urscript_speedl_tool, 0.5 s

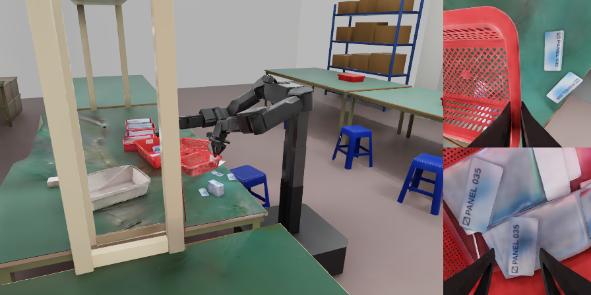R -332 743 2002, -19 98 -11, -16 8 98, 52. L -31 665 1698, -24 97 -9, 74 24 63, 9. Camera 807, 0 34 94, 100 0 0

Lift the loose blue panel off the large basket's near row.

speedl(in_tool([-0.004, 0.003, 0.007, -0.02, 0.00, -0.01]), a=5) # right
rq_move(119) # right
speedl(in_tool([-0.136, -0.008, -0.007, -0.01, 0.00, 0.00]), a=5) # left
rq_move(254) # left
